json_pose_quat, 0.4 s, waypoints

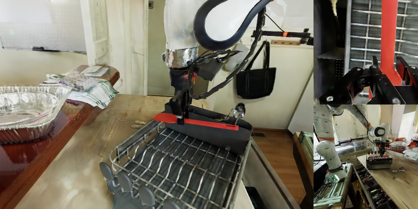R 521 111 166, -13 -1 -99, 7 100 -2, 31. Camera 408 603 456, 35 -83 -44, -91 -40 4
{"arm": {"position": [0.521, 0.111, 0.166], "rotation": [0.064, -0.037, -0.997, 0.008], "gripper": 0.031}}

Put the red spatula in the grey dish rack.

{"arm": {"position": [0.517, 0.126, 0.080], "rotation": [0.001, -0.075, -0.997, 0.001], "gripper": 0.000}}
